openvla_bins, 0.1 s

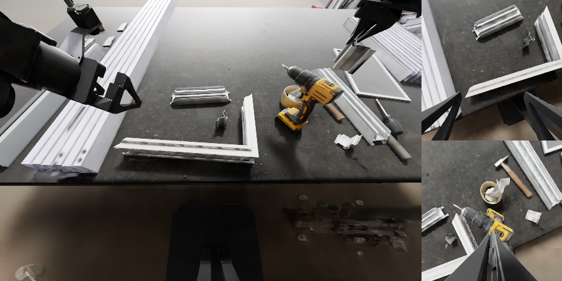R 354 -251 330, 13 23 96, 89 41 -21, 9. L -203 -96 290, 17 5 98, 93 32 -18, 99. Base. Camera 481, 0 -50 -87

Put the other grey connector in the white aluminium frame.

106 127 129 128 125 122 0 128 128 128 128 128 128 252 128 128 128
